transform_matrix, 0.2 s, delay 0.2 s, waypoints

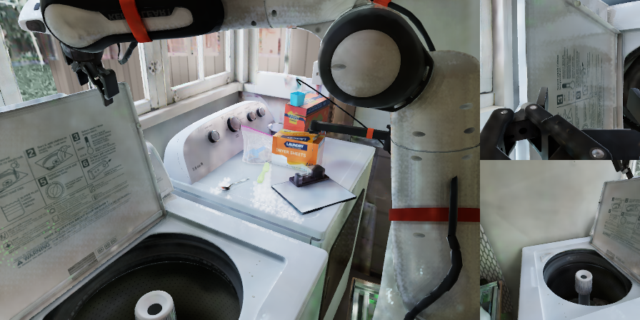R 702 -67 421, 34 -38 -86, -89 16 -43, 82. Camera 130 475 606, 34 -83 -44, -93 -38 0
matrix: -0.303 -0.890 0.340 0.702 -0.909 0.163 -0.385 -0.067 0.287 -0.425 -0.858 0.421; gripper: 0.082

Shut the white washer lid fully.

matrix: -0.293 -0.888 0.354 0.773 -0.909 0.144 -0.391 -0.081 0.296 -0.437 -0.850 0.416
